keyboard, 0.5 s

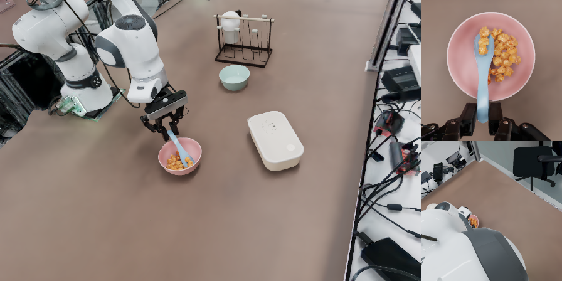R -209 670 634, 4 100 -6, -84 0 -54, 16. Camera 742, -9 75 66, 99 12 0

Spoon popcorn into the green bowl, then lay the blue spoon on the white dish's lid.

> d8 r11 w7 k5 e6 l3 x16
